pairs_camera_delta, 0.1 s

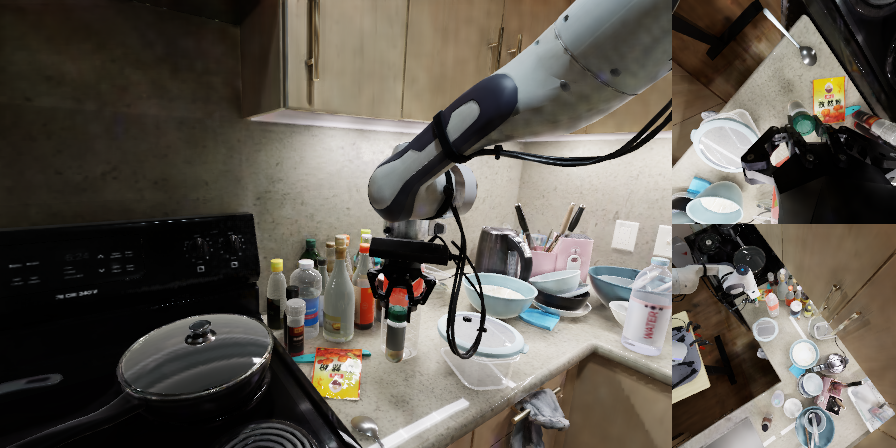R 128 188 678, -5 98 20, -97 -9 21, 40. Camera 490, 2 -98 -20

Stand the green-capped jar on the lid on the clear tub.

position x=+42 y=-62 z=-11 rotation rx=-0.6 ry=+4.6 rz=-0.5 grip=-40
